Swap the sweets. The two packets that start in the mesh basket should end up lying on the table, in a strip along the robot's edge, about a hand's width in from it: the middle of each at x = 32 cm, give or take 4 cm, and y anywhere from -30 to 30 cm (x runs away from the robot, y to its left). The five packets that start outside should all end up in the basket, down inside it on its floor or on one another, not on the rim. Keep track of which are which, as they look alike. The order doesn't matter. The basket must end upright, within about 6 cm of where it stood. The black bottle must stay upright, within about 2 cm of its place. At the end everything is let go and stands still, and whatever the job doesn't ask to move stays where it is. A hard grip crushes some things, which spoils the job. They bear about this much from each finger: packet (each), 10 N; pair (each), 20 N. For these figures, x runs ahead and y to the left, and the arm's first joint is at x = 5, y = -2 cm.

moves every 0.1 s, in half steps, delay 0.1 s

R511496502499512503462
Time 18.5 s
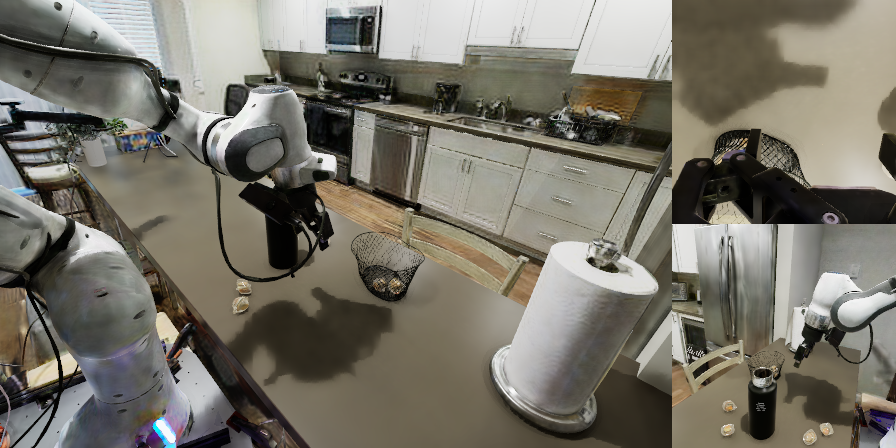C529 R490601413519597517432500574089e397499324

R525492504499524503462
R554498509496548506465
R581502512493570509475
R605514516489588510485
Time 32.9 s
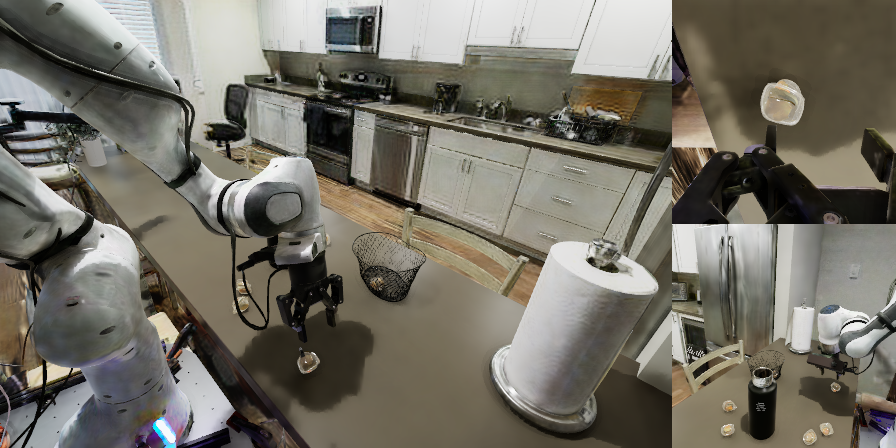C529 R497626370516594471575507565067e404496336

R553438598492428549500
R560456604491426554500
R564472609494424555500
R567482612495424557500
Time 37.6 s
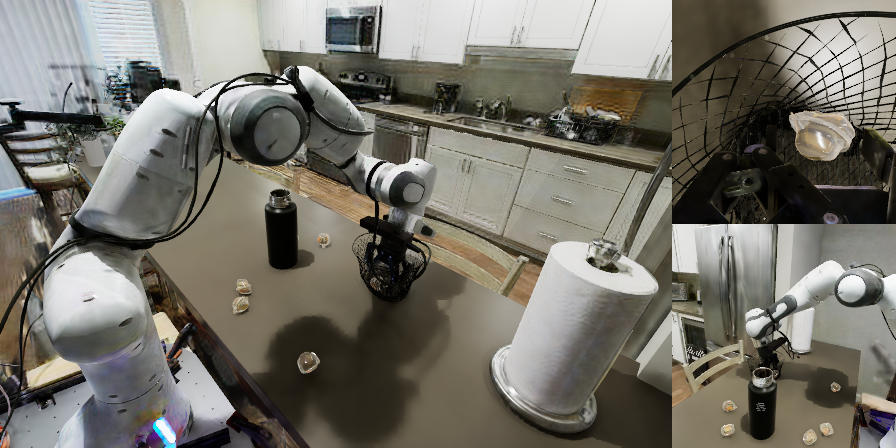C529 R534644426472592474430499571067e468525380

R499494496
R499492496
R499492496
R499494496
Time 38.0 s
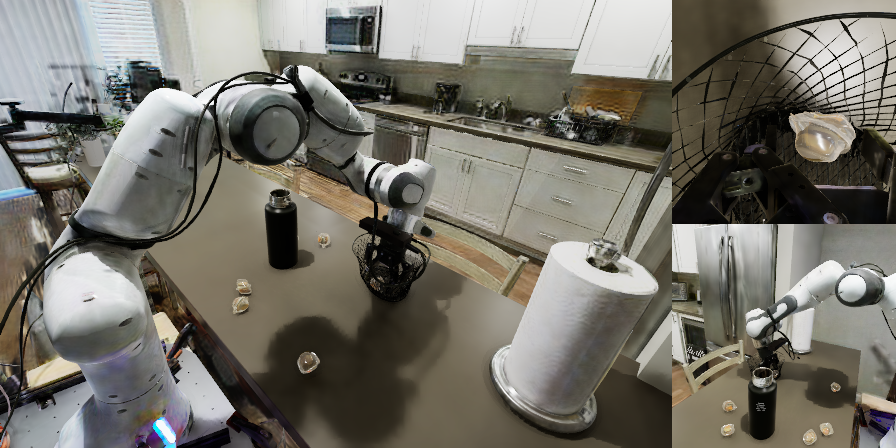C529 R534644425473593474430499571067e467525380

R501498497
hold
hold
hold
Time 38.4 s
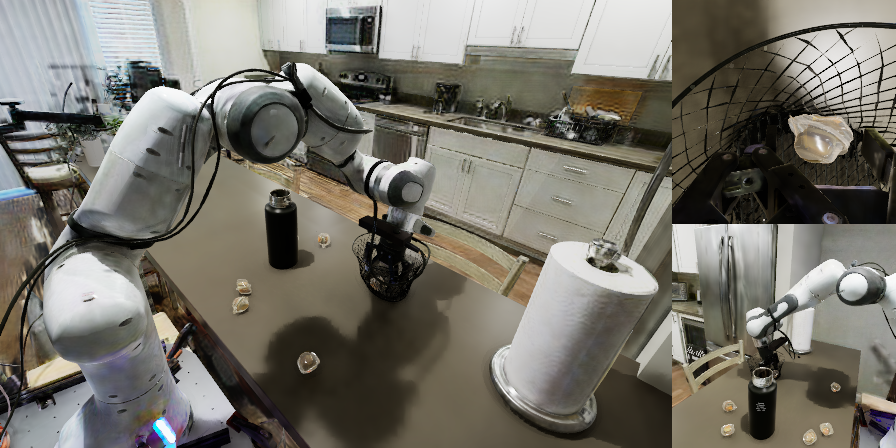C529 R533643425473593474430499571067e467524380

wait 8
R502502499499500498471
R502502499499500498471
R501502502500500500475
R498502501500500500485
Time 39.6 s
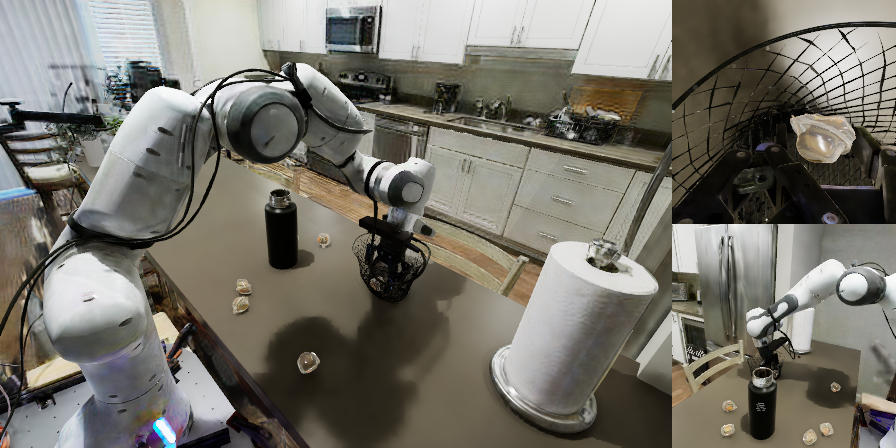C529 R534643425473593474430500572049e467524380

R499502503500500500494
hold
R501480502
R501458504
R503414503
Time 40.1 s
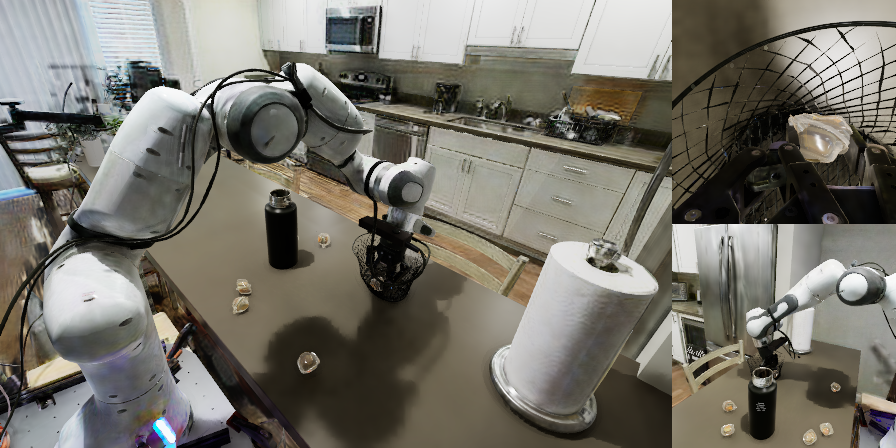C529 R534643425473593474430500571038e466524379

R503374503
R488346491
R474338481
R450354460
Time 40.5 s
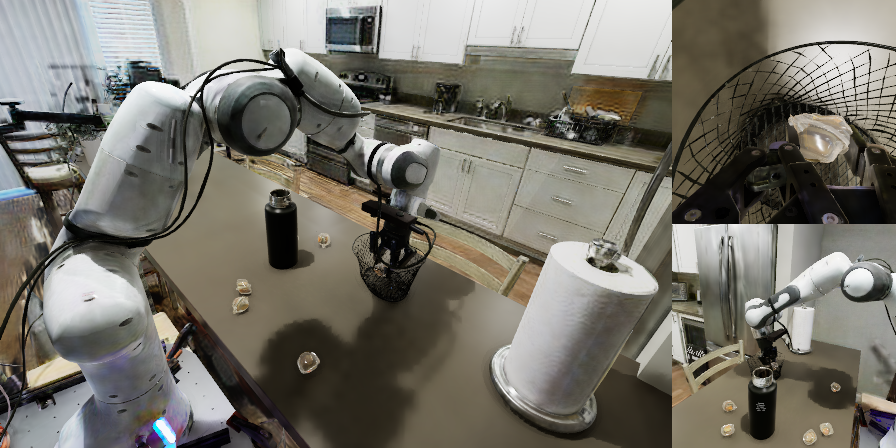C529 R535630426475593475430500572038e464520377

R431374443
R410406425
R395428412
R396448414
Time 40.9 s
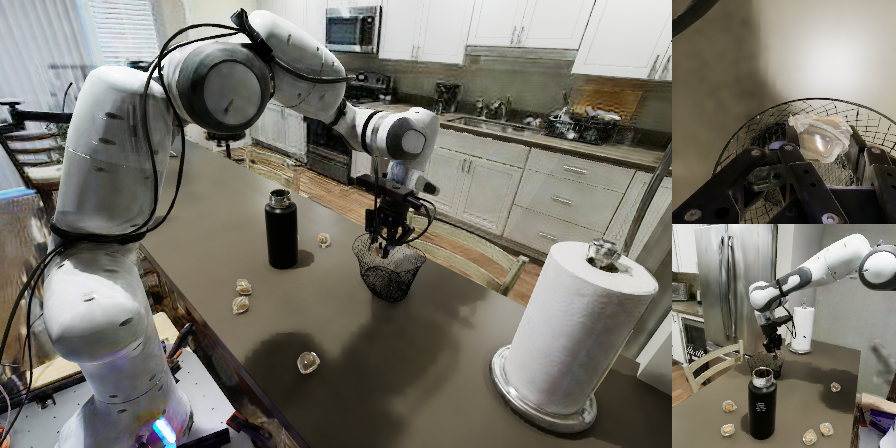C529 R529613421475593475431501572038e455511371

R404460419
R431472443
R455482463
R476488479
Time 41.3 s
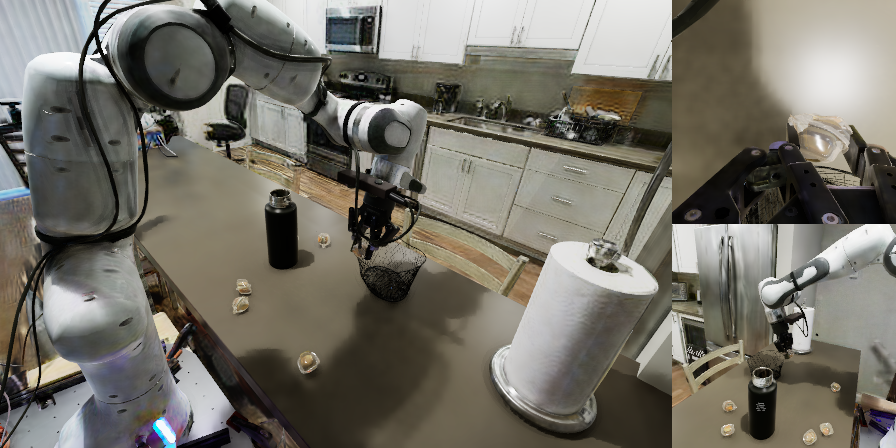C529 R518608412473592473431501573038e446504364

R487492488
R493494492
R495492493
R496490495
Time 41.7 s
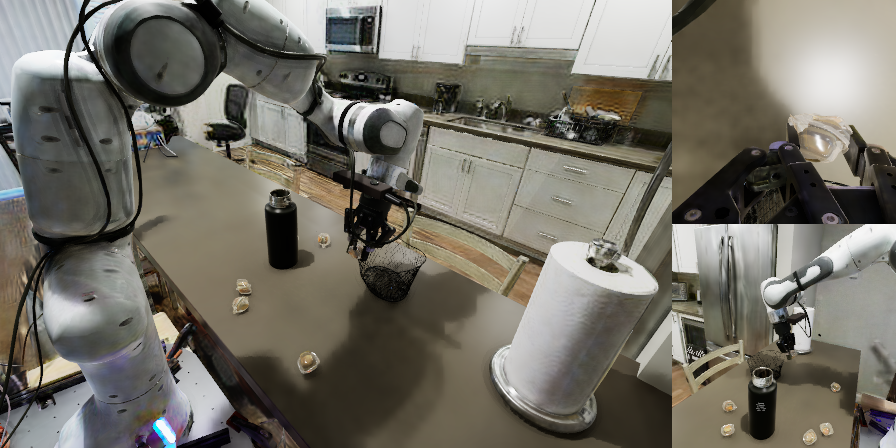C529 R516608410473592473431501572038e444502363

R497490497
R499494496
hold
hold
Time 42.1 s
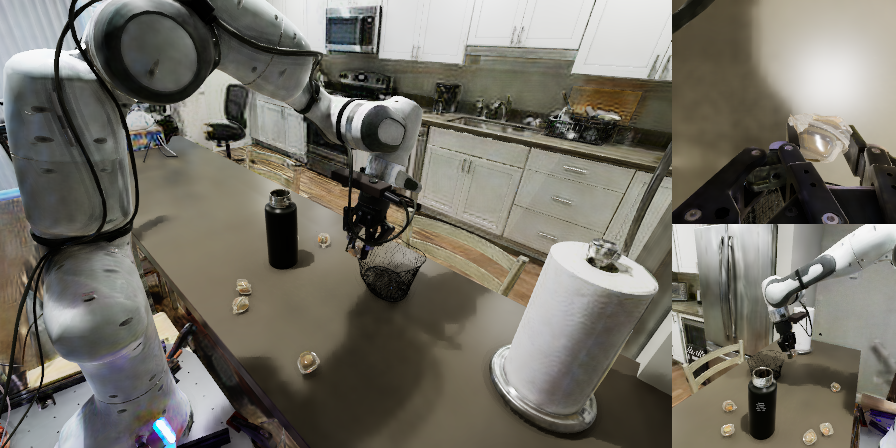C529 R516607410473593474430500572038e443502362

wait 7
R501502504
R501502504
R501502504
hold
hold
hold
hold
hold
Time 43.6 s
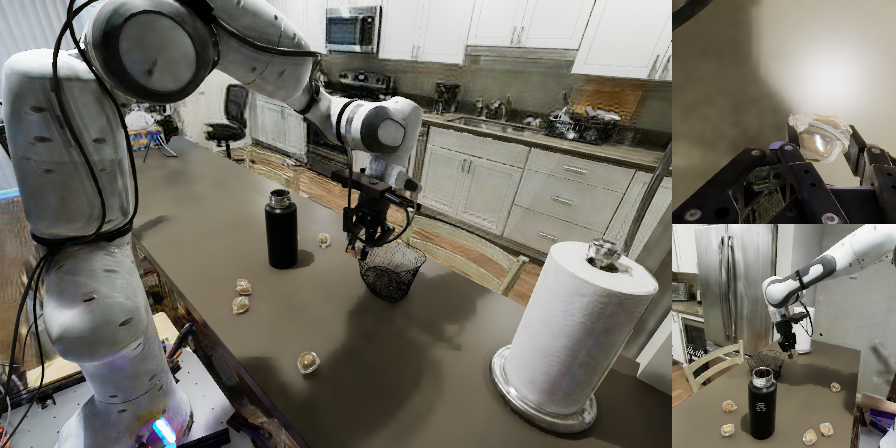C529 R516607409473593474430500571038e443502361

hold
R503498501
hold
hold
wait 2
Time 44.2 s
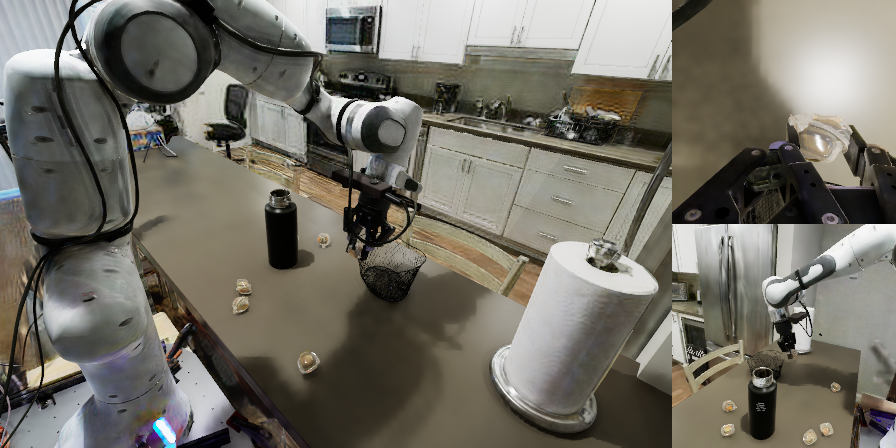C529 R516607410473593474430500571038e443502362

hold
R485508488
R473516478
R444536454
R419552431
R392566409
R376572393
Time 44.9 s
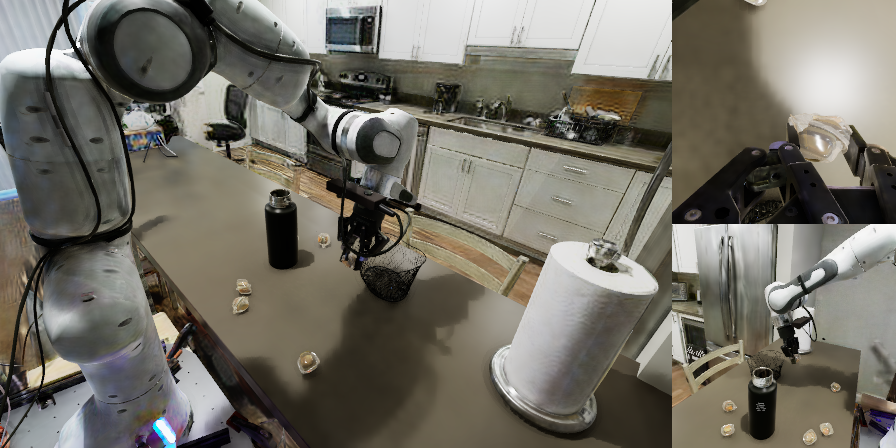C529 R511613405471592473430499572038e441501360

R373574390
R374574389502500495500
R386570398502500495500
R396568407504500492500
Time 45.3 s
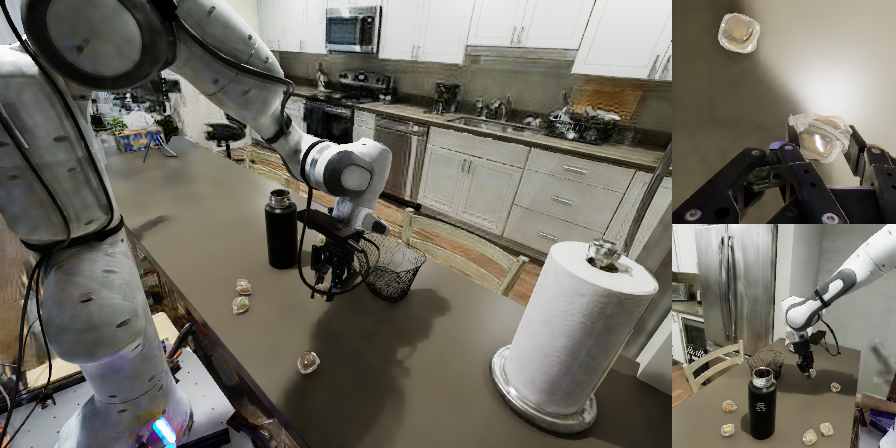C529 R495626392470591472430499572038e433497354

R413564420504500492500
R423560432504500492500
R440552443502500495500
R452548453502500495500
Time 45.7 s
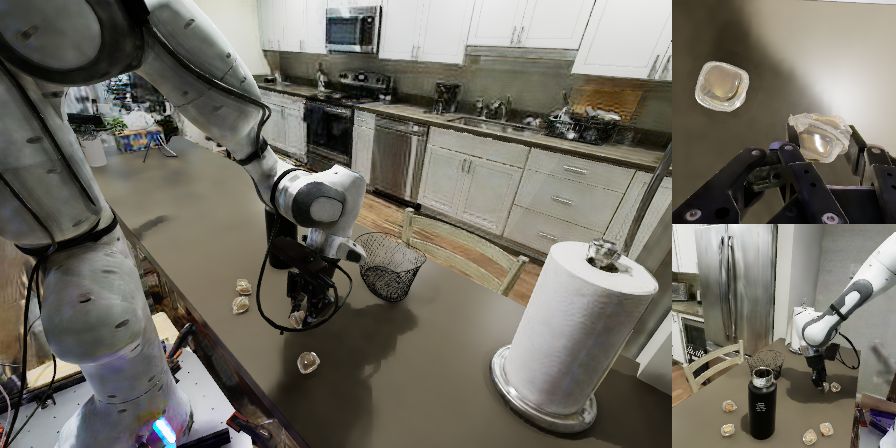C529 R483636382471592473430499571038e428496350

R467540465
R476534473502502495500
R485522480
R490512484
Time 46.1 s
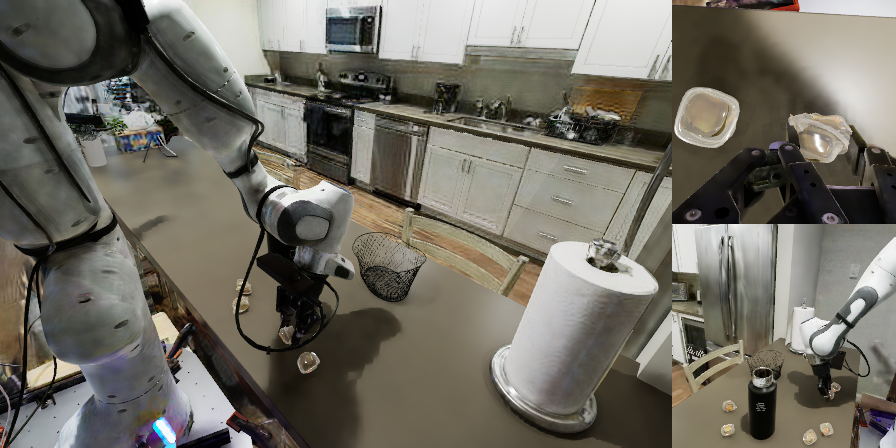C529 R479643378472592473430499571038e428496349

R493506487
R496504489
R496504489
R496504489
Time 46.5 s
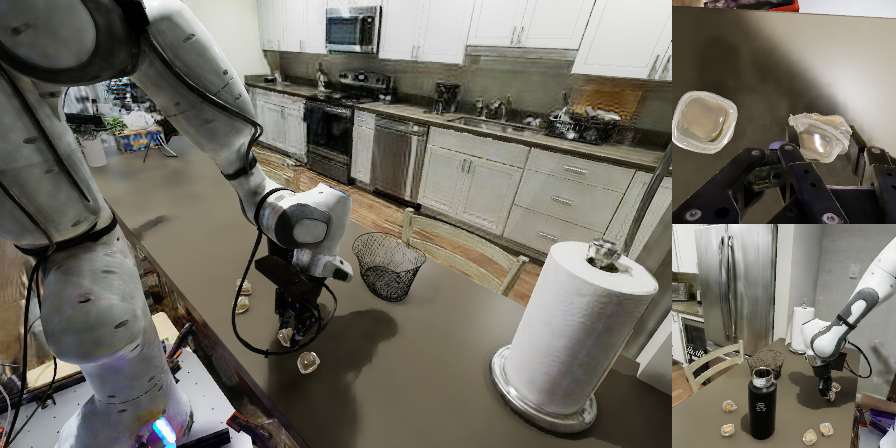C529 R478643378472592473430499571038e428496349

R494502489
R495500493
R497496497
R498494501
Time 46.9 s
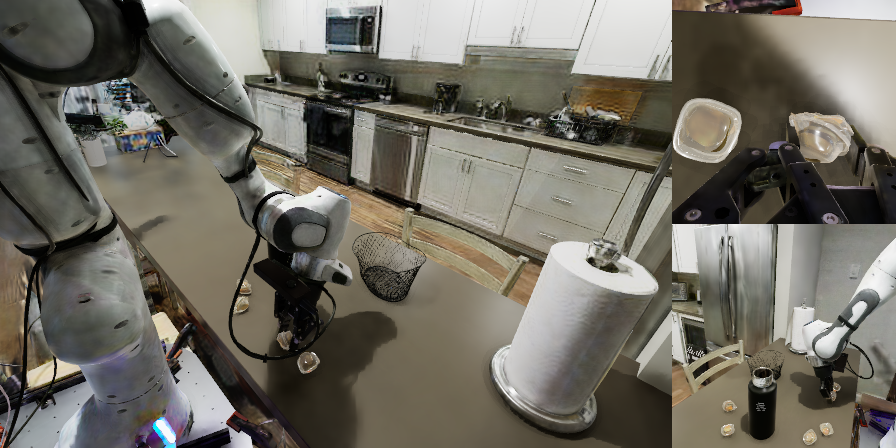C529 R478645376472592474430500572038e428496349

R499494503
R499494503
R499496503
hold
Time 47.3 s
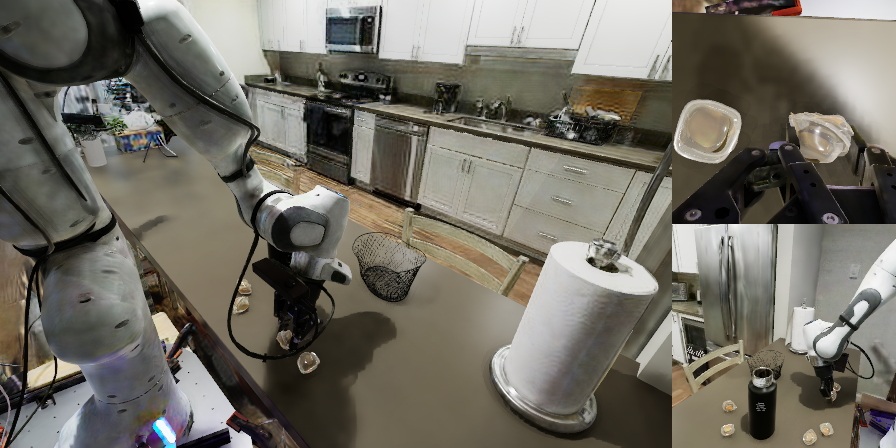C529 R478644376473593474430500572038e427496348

hold
hold
hold
R499500498500500500530
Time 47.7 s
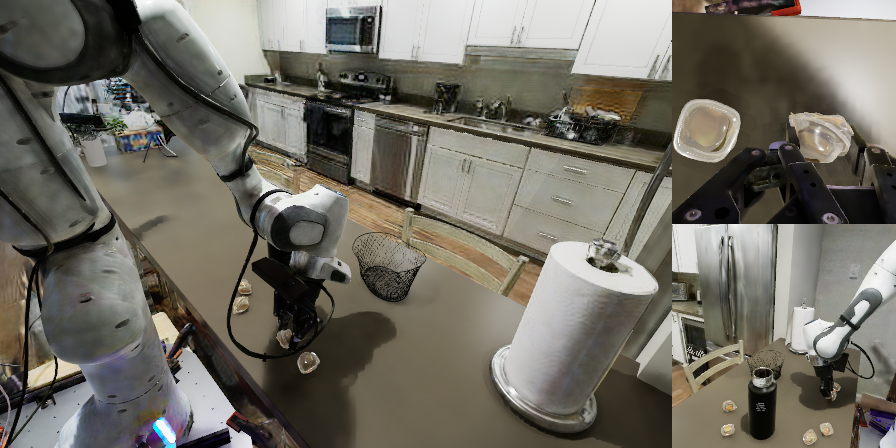C529 R478644376473593474430500572038e426496348

R500500500500500500530
R500500500500500500528
R500500500500500500518
R500482500500500500508
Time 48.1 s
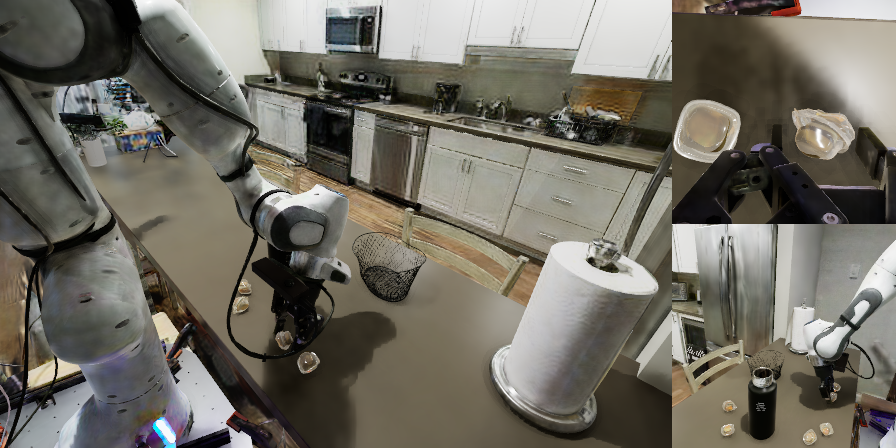C529 R478644376473593474430500572064e426496348

R501464502
R493434511500502500500
R483406519500504500500
R458402542503512497500
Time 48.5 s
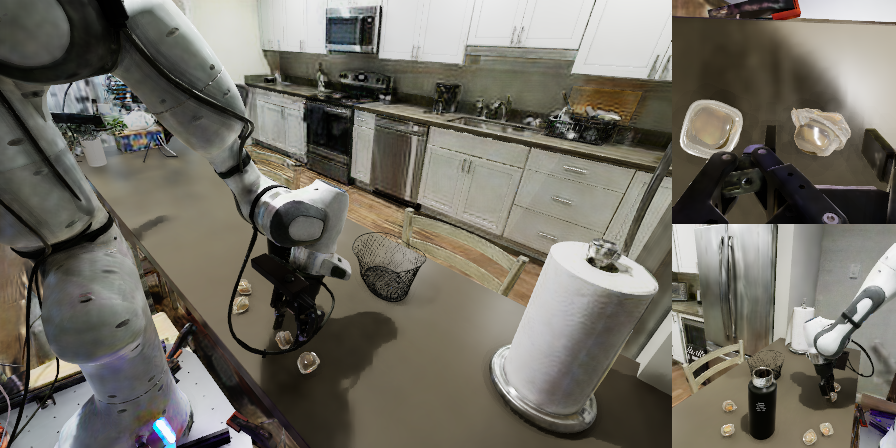C529 R478640377474593474430501572068e423495346

R431408564504518494500
R396436589508528493500
R369462603510532492500
R359492600510534492500
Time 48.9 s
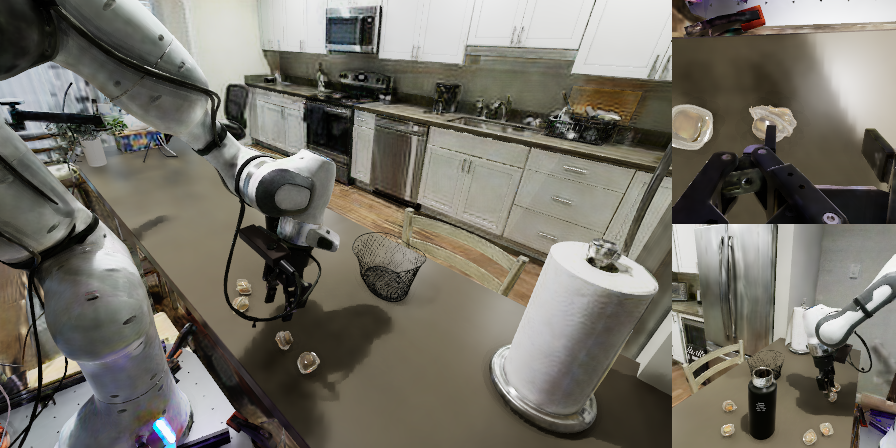C529 R470628386476595478437502578068e412495338

R365512592508534493500
R395524570508528493500
R424530554509524495500
R457522534508516497500
